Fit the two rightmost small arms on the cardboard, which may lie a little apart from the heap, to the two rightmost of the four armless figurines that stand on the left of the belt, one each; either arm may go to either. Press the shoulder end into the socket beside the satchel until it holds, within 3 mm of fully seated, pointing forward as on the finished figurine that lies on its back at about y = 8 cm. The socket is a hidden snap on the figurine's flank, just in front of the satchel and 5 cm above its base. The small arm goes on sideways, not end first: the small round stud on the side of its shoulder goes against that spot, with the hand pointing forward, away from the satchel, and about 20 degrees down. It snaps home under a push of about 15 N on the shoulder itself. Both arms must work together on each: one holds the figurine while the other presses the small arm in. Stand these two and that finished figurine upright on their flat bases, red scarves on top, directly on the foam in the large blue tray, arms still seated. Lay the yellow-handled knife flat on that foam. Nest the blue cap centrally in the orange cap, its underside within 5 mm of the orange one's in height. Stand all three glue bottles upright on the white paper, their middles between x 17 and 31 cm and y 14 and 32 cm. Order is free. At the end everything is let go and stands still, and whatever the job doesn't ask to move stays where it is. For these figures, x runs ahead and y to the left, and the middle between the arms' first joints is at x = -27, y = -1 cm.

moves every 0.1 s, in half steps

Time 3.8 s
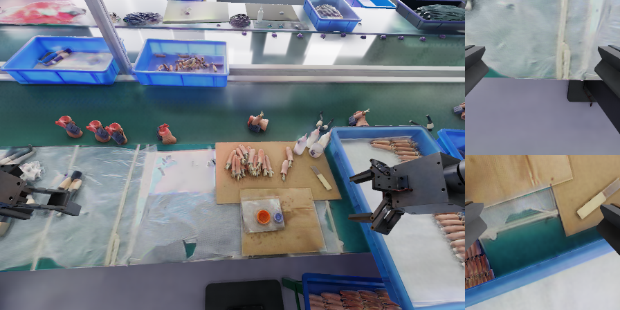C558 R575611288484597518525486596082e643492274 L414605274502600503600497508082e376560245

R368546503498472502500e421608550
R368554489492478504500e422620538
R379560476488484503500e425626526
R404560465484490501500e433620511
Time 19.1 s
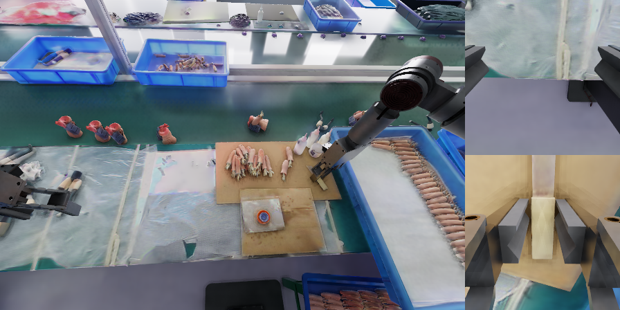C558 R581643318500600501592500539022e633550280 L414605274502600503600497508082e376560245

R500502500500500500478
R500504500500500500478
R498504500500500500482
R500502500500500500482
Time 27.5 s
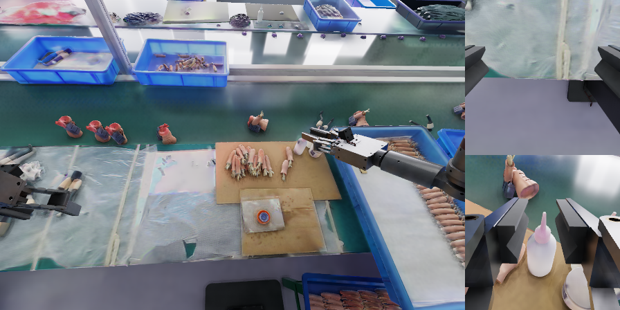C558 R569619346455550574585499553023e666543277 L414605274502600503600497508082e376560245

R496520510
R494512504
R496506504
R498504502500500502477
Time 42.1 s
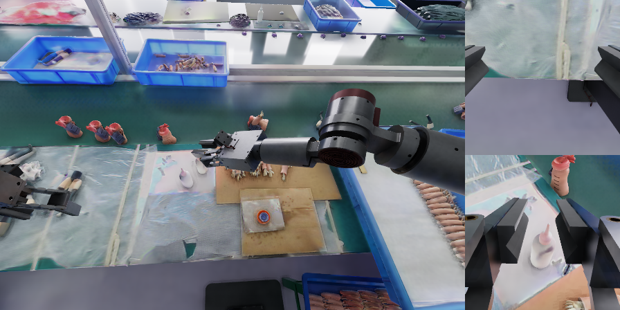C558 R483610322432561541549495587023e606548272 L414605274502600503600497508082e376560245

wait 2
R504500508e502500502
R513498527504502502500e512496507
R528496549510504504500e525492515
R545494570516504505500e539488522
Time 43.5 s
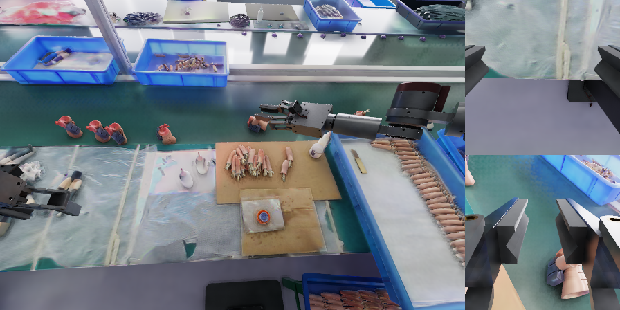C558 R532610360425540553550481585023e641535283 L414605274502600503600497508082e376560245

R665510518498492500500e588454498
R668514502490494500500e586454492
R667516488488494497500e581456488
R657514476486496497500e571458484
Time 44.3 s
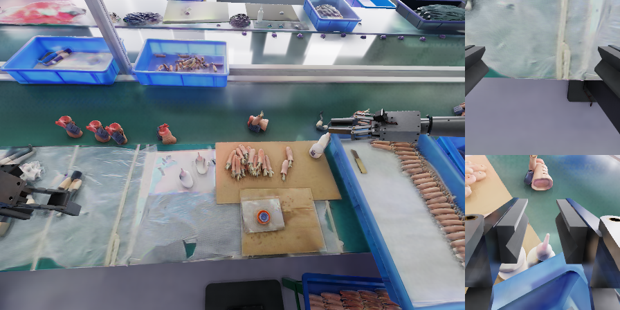C558 R591615351423550540545498589023e668520279 L414605274502600503600497508082e376560245

R543502484494500500500e518488491
R516500495e508496496
R504500498
hold
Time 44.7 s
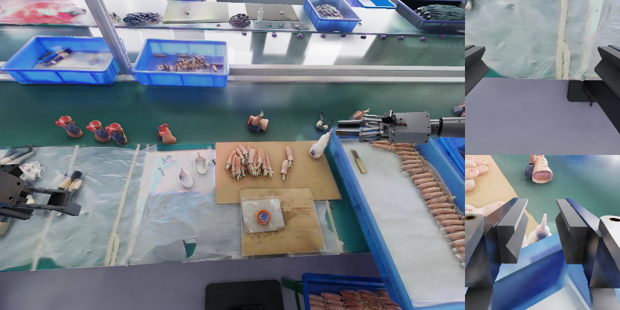C558 R594615350423550539545499589023e669519278 L414605274502600503600497508082e376560245

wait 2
R494508504
R488518509
R481520511
R486516505
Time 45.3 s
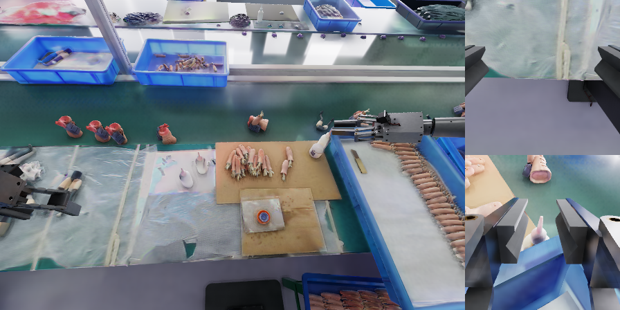C558 R592617352423550539544499590023e667522279 L414605274502600503600497508082e376560245

R488518503
R486522505
R488518503
R492510502
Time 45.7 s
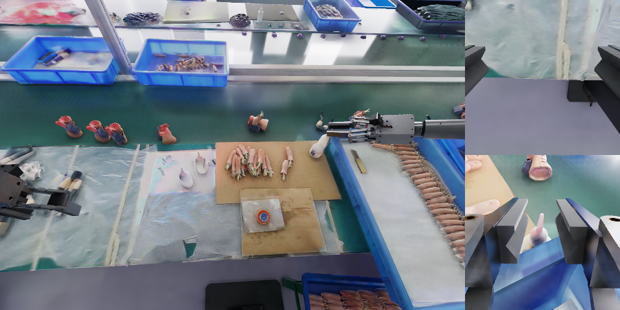C558 R590621353423550539544499590023e665525280 L414605274502600503600497508082e376560245

R494508500
R496504500500502500477
R498502500500502500477
R500498500500500500489
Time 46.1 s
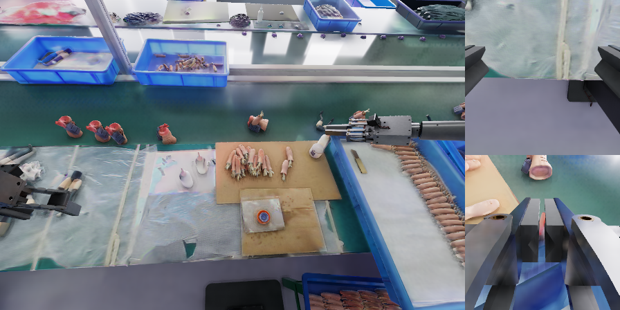C558 R589622353423550539545499589003e664526280 L414605274502600503600497508082e376560245

hold
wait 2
R496498504
R492496508
R494470508
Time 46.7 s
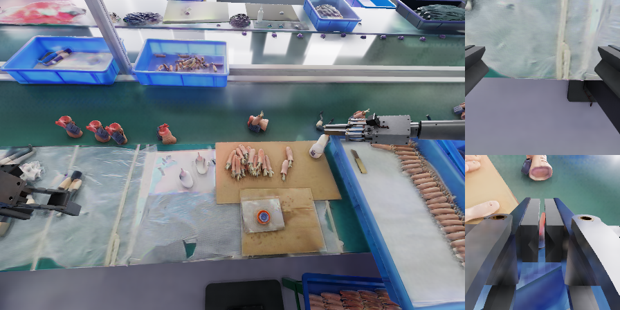C558 R589621353423550539545500589003e664524280 L414605274502600503600497508082e376560245

R498444508
R499426512
R501422512
R500450508
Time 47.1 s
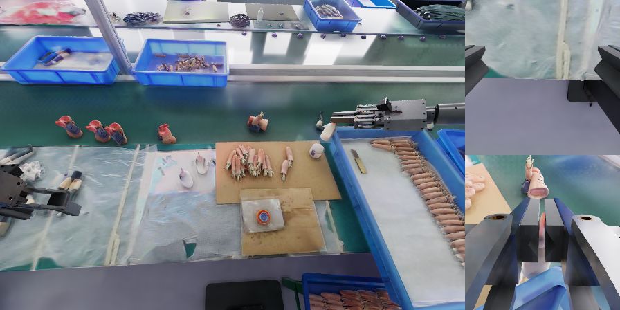C558 R588607356423550540546500589003e665515279 L414605274502600503600497508082e376560245

R500482504
hold
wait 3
R488500503e494502504
R454502506e478506509
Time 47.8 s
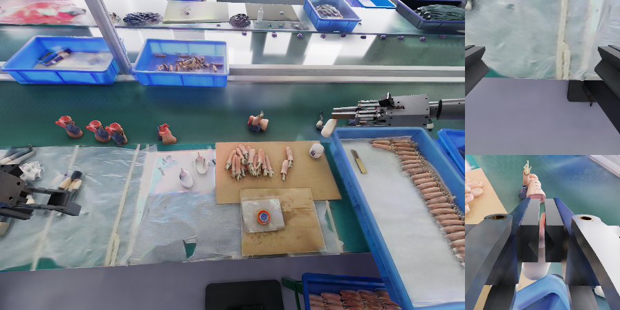C558 R587606357423550540546499589003e663513279 L414605274502600503600497508082e376560245

R408504507504498500497e455510516
R364504501506496498497e433514521
R326504489504496500497e415516520
R301500472504494500497e401518517
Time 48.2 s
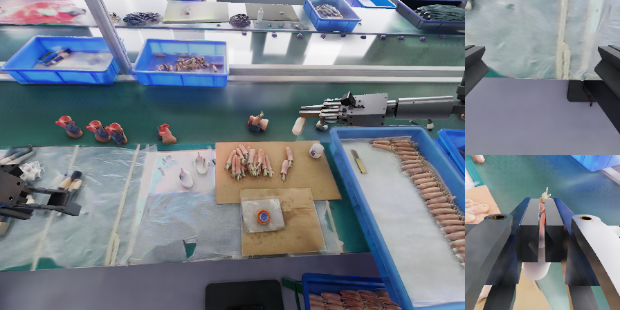C558 R557606357423549541545495589003e649516282 L414605274502600503600497508082e376560245

R286502447e389520509
R282498423502496500497e384520500
R287496401502494502497e384522492
R304494384e389522482
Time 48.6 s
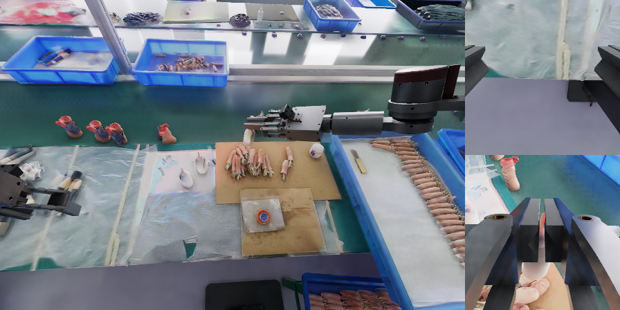C558 R513605341422548540542493590003e626520282 L414605274502600503600497508082e376560245

R326496371494498502497e397518475
R356492375494498500497e403508469
R384488386502492496497e423510470
R418494408e445510475
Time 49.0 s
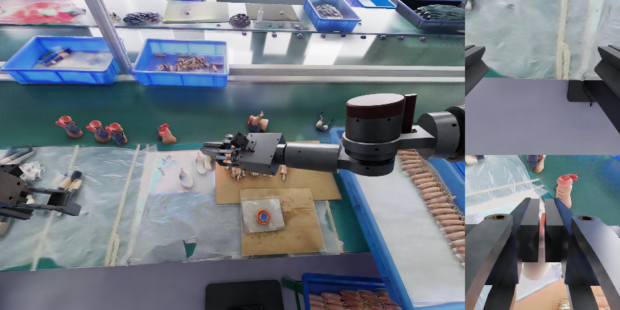C558 R486605318422550538541496591003e609524277 L414605274502600503600497508082e376560245

R455498444e467506484
R481500477e486502493
R494500494
hold
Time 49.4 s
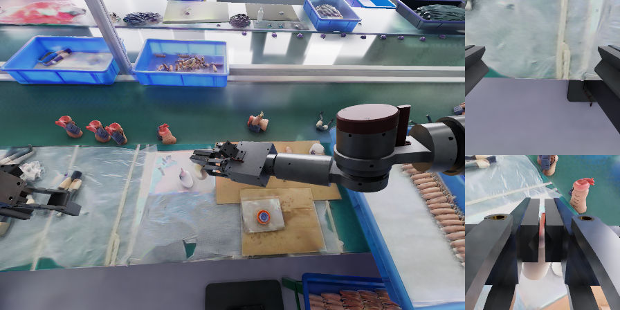C558 R482604312422550537541496591003e605525275 L414605274502600503600497508082e376560245

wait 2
R500512500498500500497
R500524500
R500530500
R500530498
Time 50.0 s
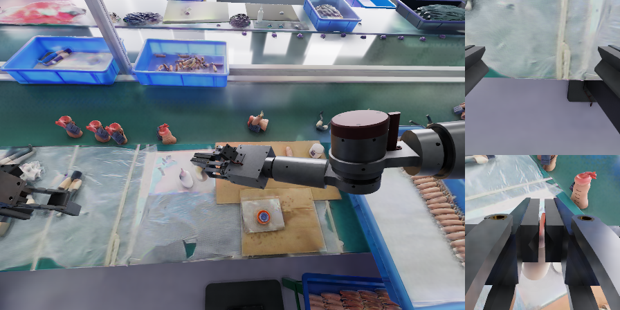C558 R482609313422550537541497591003e605528275 L414605274502600503600497508082e376560245

R500530498
R500528498e506534500
R500528498e508536500
R502530500
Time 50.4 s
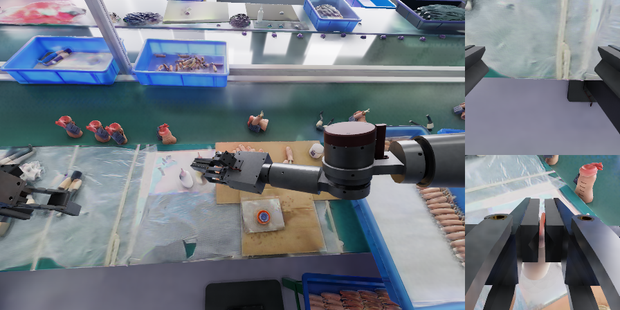C558 R481614312421550537541497591003e605535275 L414605274502600503600497508082e376560245

R502530500
R500530498498500502497
R500530498
R500528500
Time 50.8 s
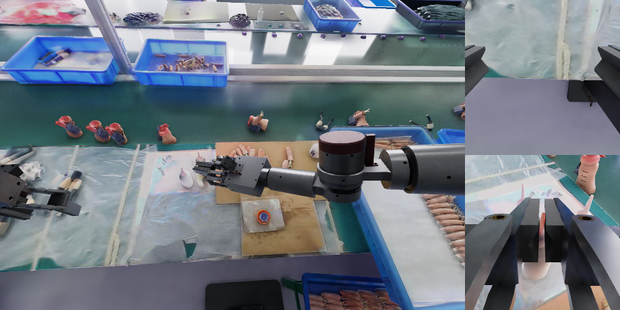C558 R482620313421549537541498591003e605540274 L414605274502600503600497508082e376560245

R500518498
R500510498
R500504500500498500521
R500502500500498500521
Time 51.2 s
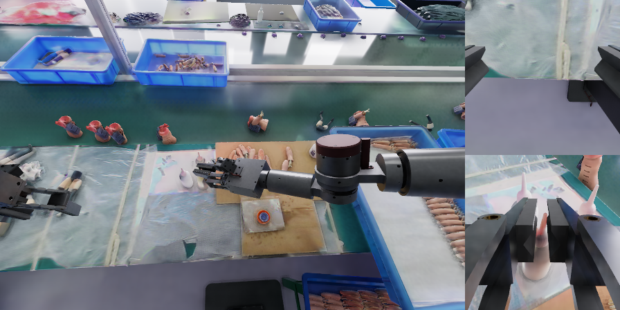C558 R482623312421550536540498592014e605542274 L414605274502600503600497508082e376560245

R498500500500500500515
hold
hold
hold
hold
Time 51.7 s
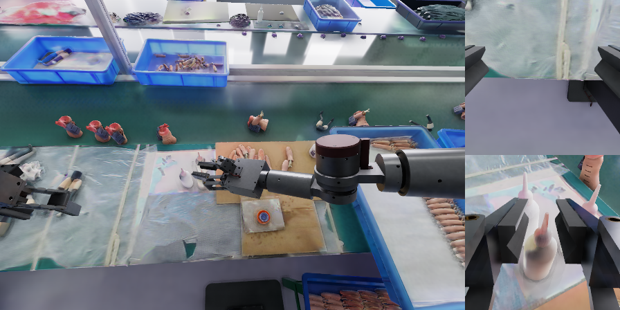C558 R482623312421550536540498592022e606541274 L414605274502600503600497508082e376560245

R512454491500500500513
R525410481500500500513
R518434497502500500508
R508478508e516496507
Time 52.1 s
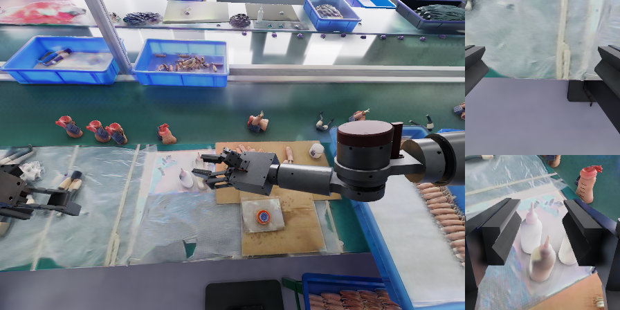C558 R484611310421549536540497592034e610534277 L414605274502600503600497508082e376560245

Re508510502
hold
hold
hold
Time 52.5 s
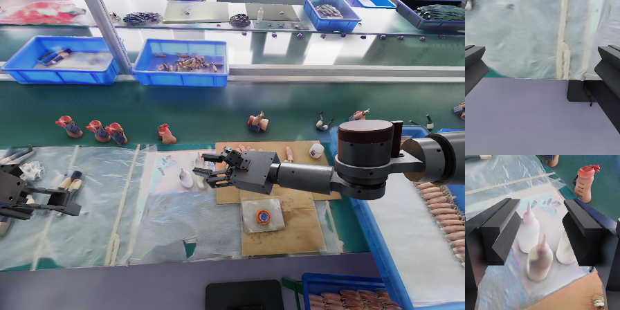C558 R485611310421549536540498592035e611535278 L414605274502600503600497508082e376560245

hold
hold
R504502508498504502500e502506500
R512504533494514506500e510520500
R527510563490524509500e518536501
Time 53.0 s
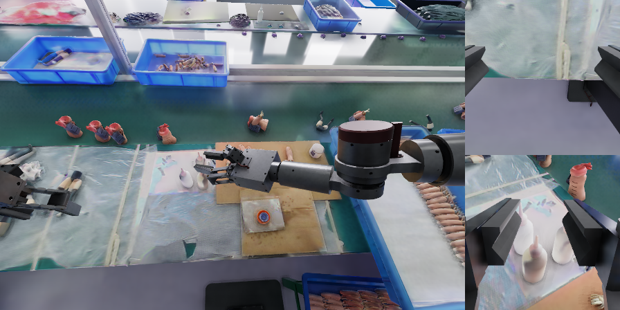C558 R486611314422548539546503589035e613538278 L414605274502600503600497508082e376560245

R545520594485536515500e526550499
R570528618485544517500e532560498
R594536631485550517500e538566494
R619546640485554519500e543566490
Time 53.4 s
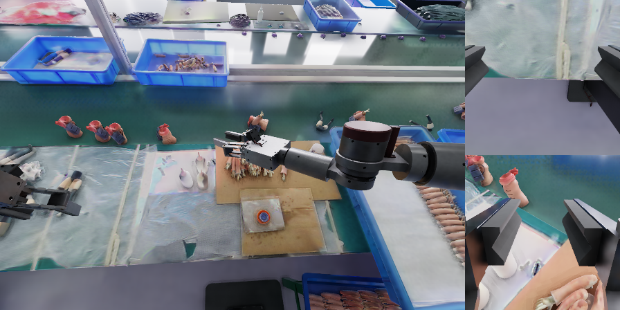C558 R501616340432543559571522567035e619550277 L414605274502600503600497508082e376560245

R637552635489554517500e543564488
R644552619491550514500e541558486
R635546597495542512500e537548486
R615538572498532510500e529536487
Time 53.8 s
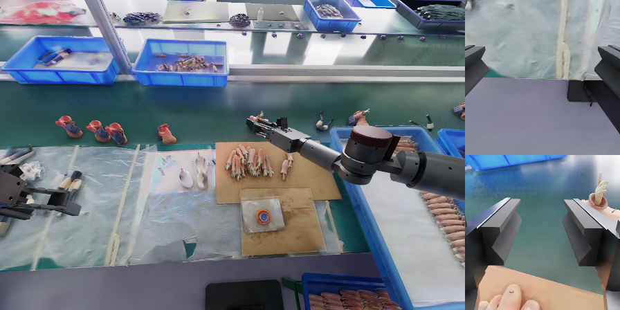C558 R528624364450540577586535537035e627560275 L414605274502600503600497508082e376560245

R572524540498520504500e518520493
R529512513500508500500e506508496
R506504502
hold
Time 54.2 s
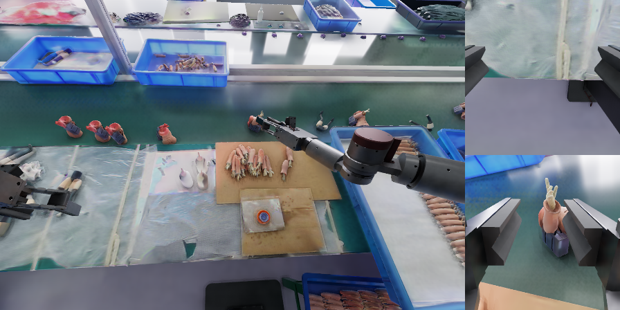C558 R535626368455540580588535532035e629563274 L414605274502600503600497508082e376560245

hold
hold
R500508510500498498500
R497514520500498496500
R495516522502498496500
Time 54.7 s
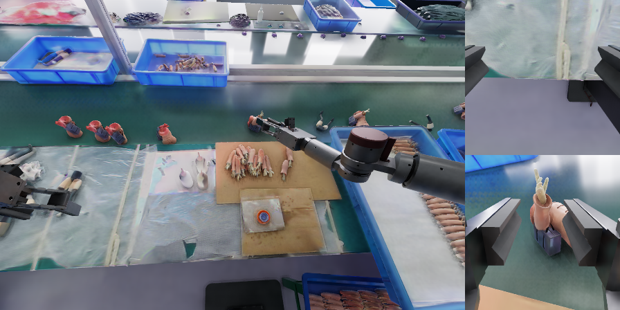C558 R536630370455541580589533532035e626563273 L414605274502600503600497508082e376560245

R493512516502498496500
R491514514
R487514517
R485514517
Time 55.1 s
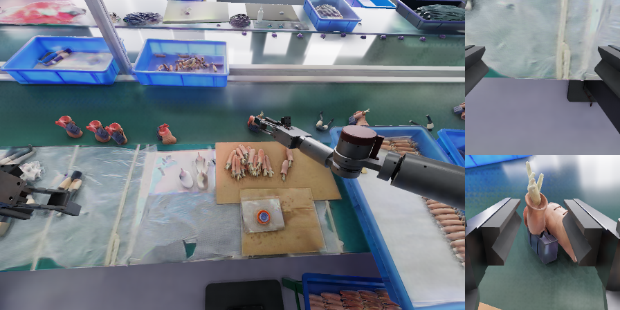C558 R535633374456541580589532533035e620563271 L414605274502600503600497508082e376560245

R488506507
R490502502
R496502504
R498502502500500500465
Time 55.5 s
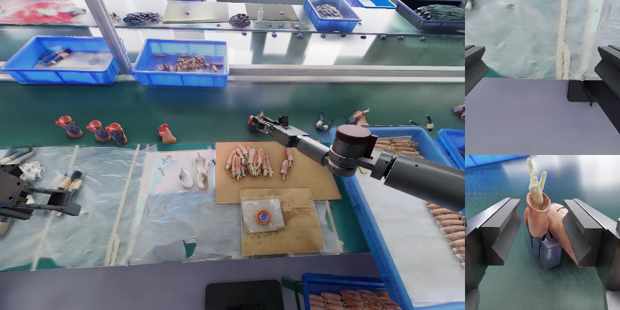C558 R533634375456541580589532533028e615563270 L414605274502600503600497508082e376560245

R498500500500500500465
R498498500500500500479
R500500500500500500484
R500500502500500500484
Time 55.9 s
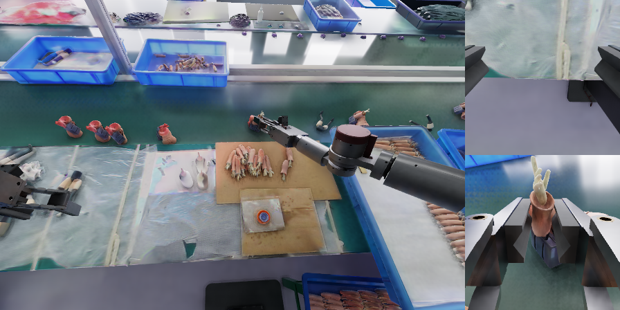C558 R533634375456541580589532533017e616563270 L414605274502600503600497508082e376560245

R500500500500500500484
R505478486
R515460477
R521452477
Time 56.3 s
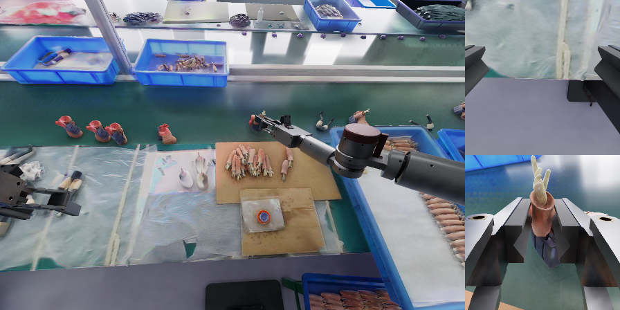C558 R534629371455541579589532534017e623561273 L414605274502600503600497508082e376560245

R525450479
R516470491
R508492502
hold
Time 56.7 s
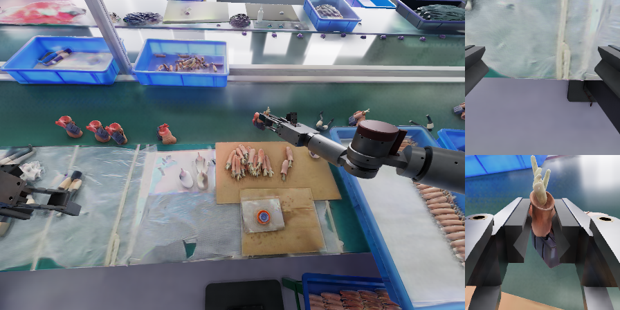C558 R536624369455541580589532534017e630559276 L414605274502600503600497508082e376560245

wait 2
R502500500e504500500
R504504498498496502490e514498503
R510510498496490504490e528498505
R518512497496486504490e542496506
